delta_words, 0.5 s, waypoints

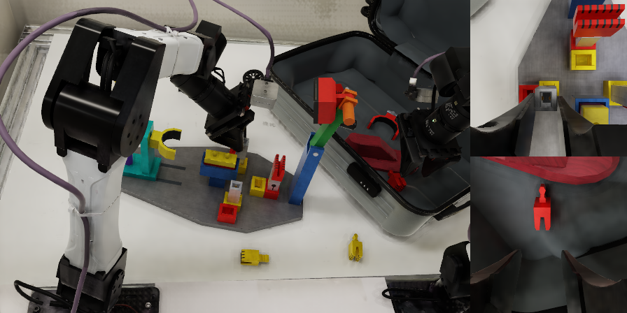R 436 602 516, -5 97 25, 99 1 16, 44. L 91 610 558, 76 65 -9, -13 2 -99, 21. Camera 710, 10 76 64, 99 -13 0

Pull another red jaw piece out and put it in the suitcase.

R away 1 tipaway 0 open 1 L left 2 down 21 tipleft 1 close 21
